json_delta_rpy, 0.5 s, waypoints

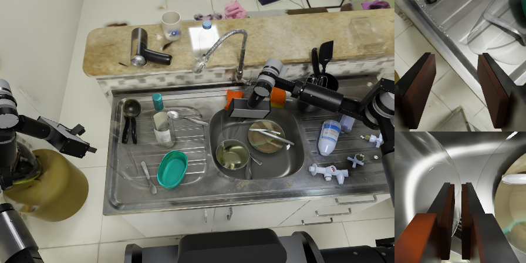R 596 -163 126, 22 8 -97, -8 -99 -10, 4. L 423 385 308, 18 -30 -94, -65 -75 12, 30. Camera 5 46 1108, 49 -2 -87, -7 -100 -2

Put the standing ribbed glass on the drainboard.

{"right": {"position": {"x": -1.7, "y": -0.2, "z": 40.0}, "rotation": {"roll": -0.1, "pitch": 0.1, "yaw": -0.1}, "grip": 0.00}, "left": {"position": {"x": 0.0, "y": 0.2, "z": 0.1}}}
